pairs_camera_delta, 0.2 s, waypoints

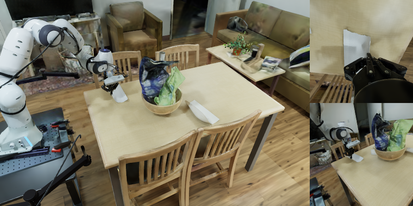R -320 -71 1634, -1 78 63, -86 31 -40, 2. Camera 1010, 0 -78 -62

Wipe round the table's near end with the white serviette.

position x=+9 y=+6 z=+10 rotation rx=-1.0 ry=+1.0 rz=+0.2 grip=+40
